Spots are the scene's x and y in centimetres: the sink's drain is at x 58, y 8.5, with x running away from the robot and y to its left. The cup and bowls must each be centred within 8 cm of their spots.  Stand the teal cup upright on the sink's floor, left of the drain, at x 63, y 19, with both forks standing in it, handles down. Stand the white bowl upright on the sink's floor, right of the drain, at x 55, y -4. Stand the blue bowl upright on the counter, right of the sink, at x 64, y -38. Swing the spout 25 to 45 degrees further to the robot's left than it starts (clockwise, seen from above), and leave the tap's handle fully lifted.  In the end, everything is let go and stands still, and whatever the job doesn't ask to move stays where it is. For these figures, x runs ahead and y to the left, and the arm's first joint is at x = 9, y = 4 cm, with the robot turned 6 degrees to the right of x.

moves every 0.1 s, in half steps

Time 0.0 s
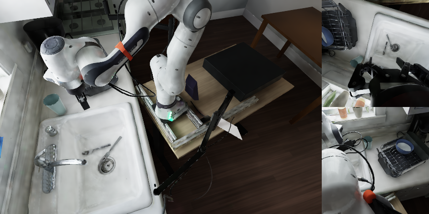C555 R409660373485598513554519418088e523573418

R497510478498506502460
R495518454494510503460
R491530429493516505460
R489538411489520505460
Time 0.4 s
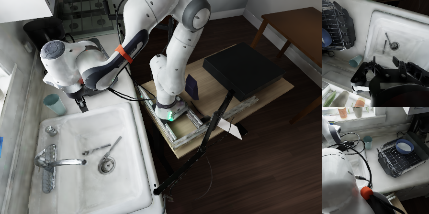C555 R409662369484598512551518416066e522573418

R488542403489522505460
R486540401486522504460
R484538401486524504460
R482536401486524504462
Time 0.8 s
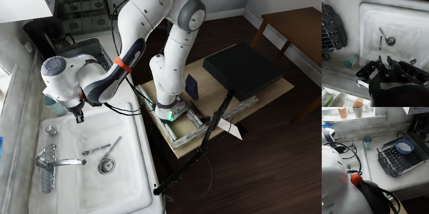C555 R408669354482598508541515410024e515572413

R480536402487524506471
R482538401487524506480
R482546403486524504490
R483552409486526504500
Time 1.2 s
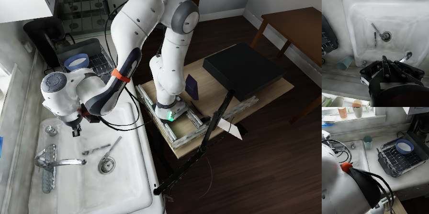C555 R406675341480598504530510405000e508572407

R482562418486526504500
R483568427487526506500
R484552450491518505500
R486550463493516505500
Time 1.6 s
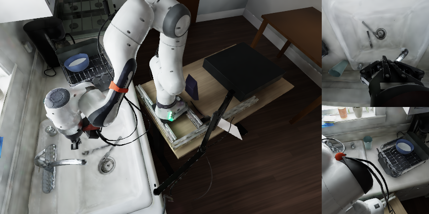C555 R406684332478598501520505402000e501572403

R487546473495514505500
R489546477495514505500
R492538481495512505500
R494534487497510504500
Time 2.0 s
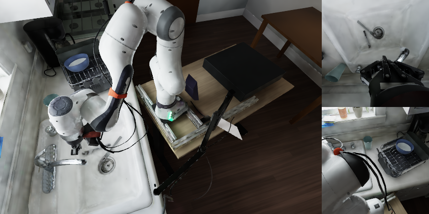C555 R404691328477597499513502401000e495573400

R495530491497508504500
R497526494497508504500
R498524496497508504500
R500522498498506504500
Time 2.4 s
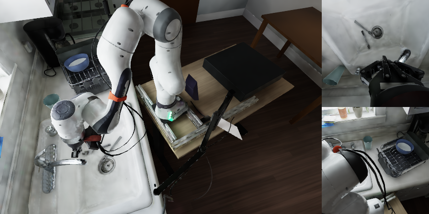C555 R404695326476597498510501401000e493574398

R500522498498506504500
R500522498498506504500
R500518498496504502500
R500512500
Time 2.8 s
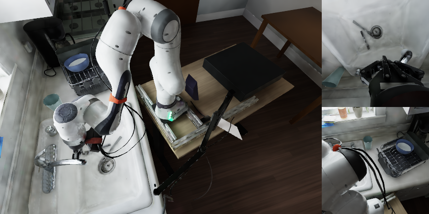C555 R404697325475597498508500400000e491574397

R500506502
R500502504
R499502506
R501500506
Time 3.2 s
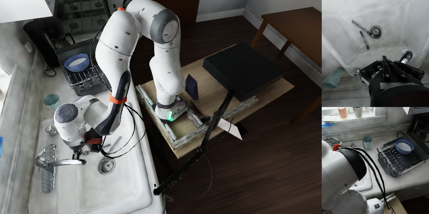C555 R404698325475597497508499400000e491574397

R501500506
hold
hold
R500496502
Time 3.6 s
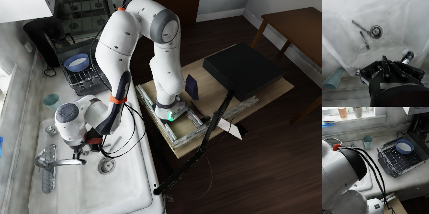C555 R404698326475597497507499400000e491574397

R500496502
R500496502
R500496502
hold
hold
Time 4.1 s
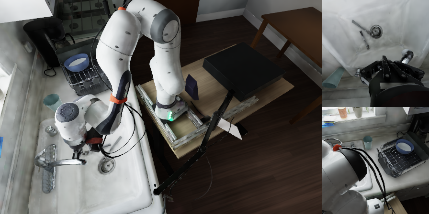C555 R404698326474597497507499400000e491574398

hold
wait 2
R498502480502506500500
R495504458502510500500
R494504436502514500500
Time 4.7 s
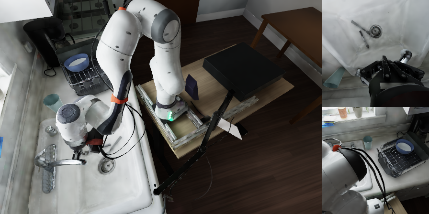C555 R404697324473596498505499400000e491574397

R491506421502516498500
R487510411502518496500
R485512409503518496500
R481514408503518496500
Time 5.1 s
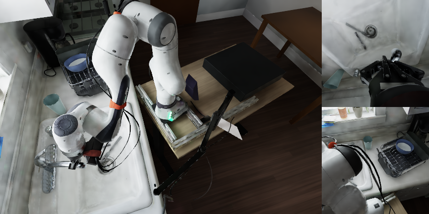C555 R404697314472596499497498400000e487576393

R477514408503518496500
R479514428503514496500
R476514434503512496500
R475514443503512496500
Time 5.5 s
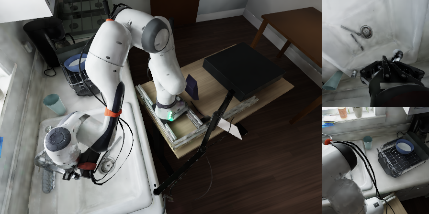C555 R403697305473596501490498400000e482579389

R475512445503512496500
R480512454503510496500
R481512458503508496500
R484512464504506498500
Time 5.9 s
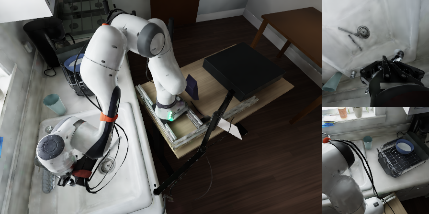C555 R400697300473596501485497401000e478581386

R484512466506506497500
R486514467506506497500
R486514467506506497500
R484514468504506498500
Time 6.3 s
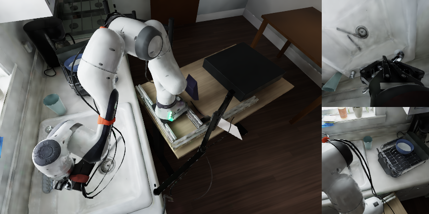C555 R399697296473596502483498401000e476583384

R485514472504506498500
R487514477504504498500
R490514483506502497500
R493514489506502497500
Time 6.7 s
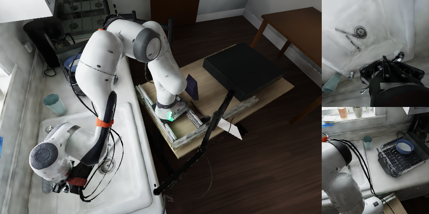C555 R398697294474596502482497402000e475584382

R495512491506502497500
R495512491
R495512491
R495512491
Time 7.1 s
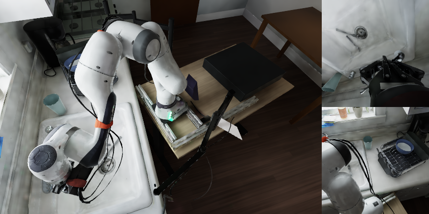C555 R398697294474597504481499402000e475584382

R495510493
R496506497
R498504500
R500504504
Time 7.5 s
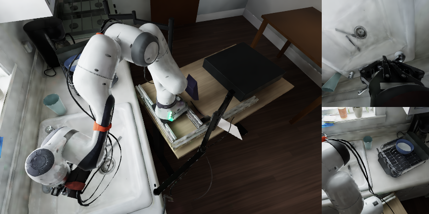C555 R397698292474597505481500402000e473586380

R501502506
R503502506
R503502506
R503502506
R503502506
R507496527500496498540
R510490549502494498540
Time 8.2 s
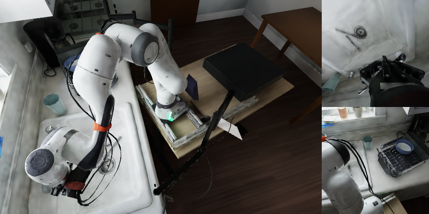C555 R397698293474597505481500402006e474585381

R513482575502490498540
R515474593502488498531
R514464599500486498522
R512456599498486498513
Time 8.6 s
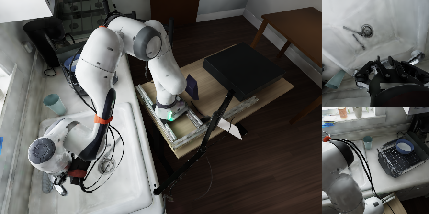C555 R397698306476597508484505401040e477582385

R505456596496484498500
R499460595494484499500
R491464590494484501500
R484468588494484501500
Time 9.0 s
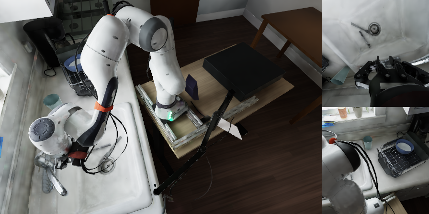C555 R394694320477597509490506401042e482578392

R478472583494484501500
R473474580494484501500
R465476575494484501500
R460478571494484501500
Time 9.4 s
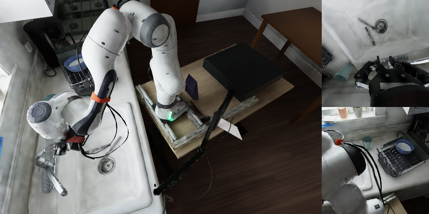C555 R389692333479597508496507400042e484576396

R454480568494484501500
R452480566496484500500
R447482565496484502500
R445480561494484503500
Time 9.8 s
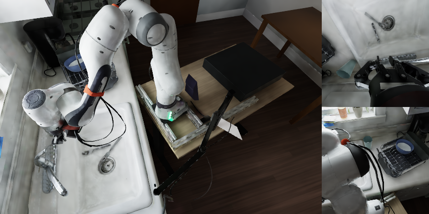C555 R381692345480598509501509400042e483576398

R442480557494486503500
R440478557494486503500
R436478556496486502500
R432480554496484502500
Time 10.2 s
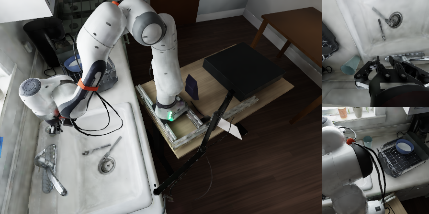C555 R374690356480598508506510401042e482576400

R430484553496484500500
R428486553496484500500
R426488553496486500500
R426488555496486500500
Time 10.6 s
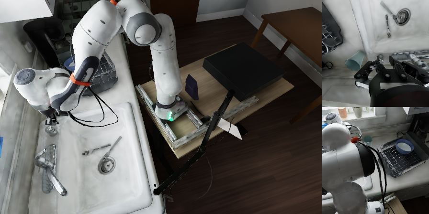C555 R365689367480598508512511401042e479577402

R428490555496486500500
R428492557496484500500
R430496559498484500500
R433498560498486500500
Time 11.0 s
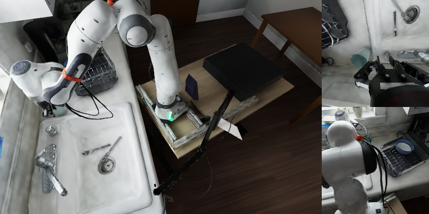C555 R357690378480598508518511402042e474579403

R448498538498488500500
R456498533496490500500
R461498529496490500500
R463498529496490500500
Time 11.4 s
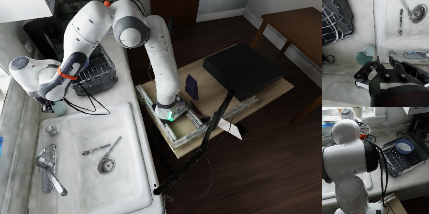C555 R352691385481598508521512403042e471581404

R466496522496492500500
R468496520496492502500
R471496513496492502500
R475496511496492502500
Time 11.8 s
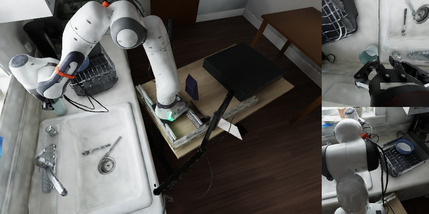C555 R350693390482598508523512404042e468582405

R475494509496494502500
R475494509496494502500
R475494509496494502500
R475494509494494503500
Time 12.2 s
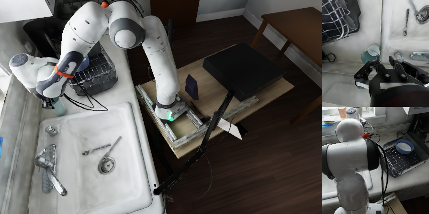C555 R348694392482598508525513404042e467582405

R478492505494494503500
R480490500494496503500
R481488496495496505500
R483488492497496504500
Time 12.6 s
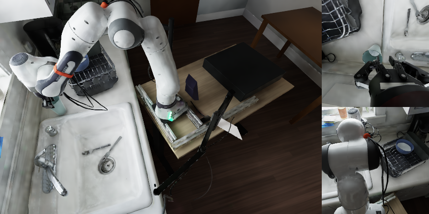C555 R348694394482598508525512404042e466583406

R485488492497496504500
R485488492497496504500
R487490491496496502500
R489494493
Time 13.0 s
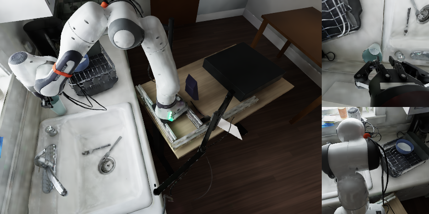C555 R346693393482598507527512404042e466583406

R494498497
R496500498
hold
hold
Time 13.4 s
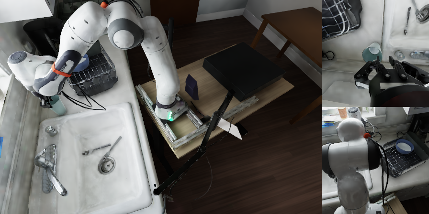C555 R346692393481598506527511404042e466583406

hold
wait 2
R496518502
R495532505
R493542505
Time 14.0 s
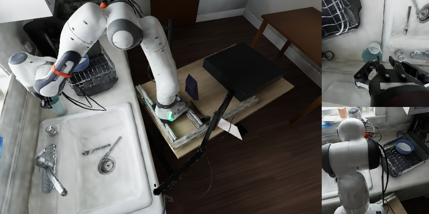C555 R345694393481598506527511404042e465584406

R495534505
R495530505
R495522505
R495518505
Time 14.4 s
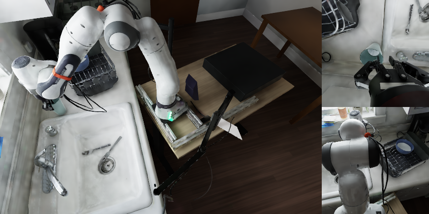C555 R344699393481598505527510404042e462585406

R495518505
R495518505
R495520507
R493518507
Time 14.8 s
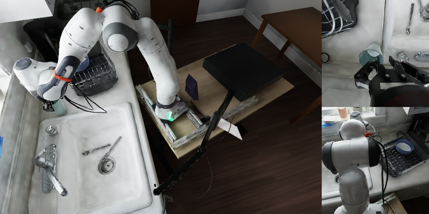C555 R344702393481598505527510404042e461586406

R495512507
R495506505
R497502504
R498500504
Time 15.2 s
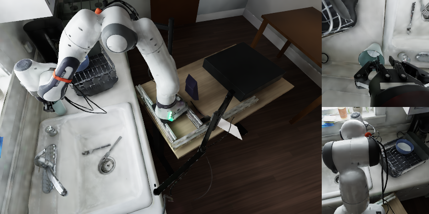C555 R343704394481598505527510404042e460587406

R498500504
R500500504
R500500504
R500500504
R500500504
R500500504
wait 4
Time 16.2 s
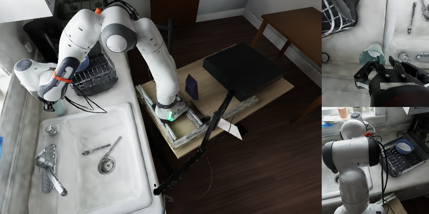C555 R343703394481598506527511404042e460587406

R500500498500502502460
R500500500500502502460
R502500500500502500460
R502502502500502500470
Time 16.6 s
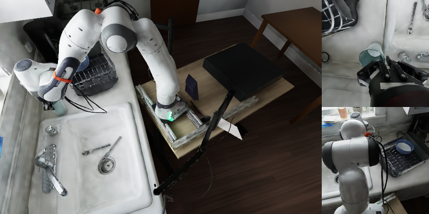C555 R343703394481598506528511405016e460587405

R504502502498502500479
R504500500498502500488
R504500500498502500495
R504500500500502500495
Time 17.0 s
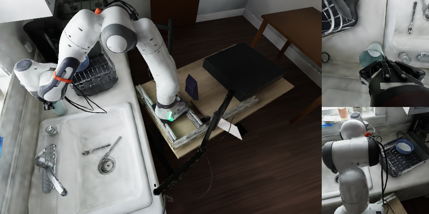C555 R343703394481598506527511404005e460587406

R504500500500502500495
hold
hold
hold
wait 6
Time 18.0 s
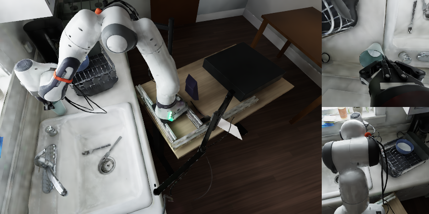C555 R343703394480598506526511404005e460587406

hold
R504476500
R504452500
R512426497498500498495
R521402491
R544406481
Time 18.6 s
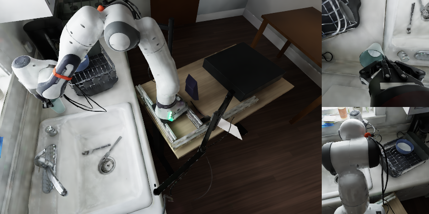C555 R344697394480598507526512404005e463585406

R567418470
R586444462
R598464460496500497495
R602476460
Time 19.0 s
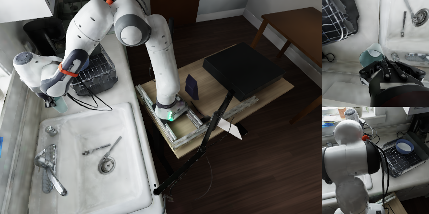C555 R355691389481598506527511404005e473579406

R600480462
R594482459494500501495
R589482455494500503495
R583486450495500505495
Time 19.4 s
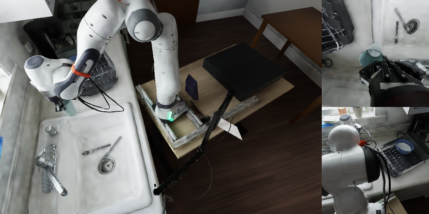C555 R369692383483598506527510404005e483575406

R578490444495500505495
R569496437495500505495
R563500434495500505495
R554504429495500505495
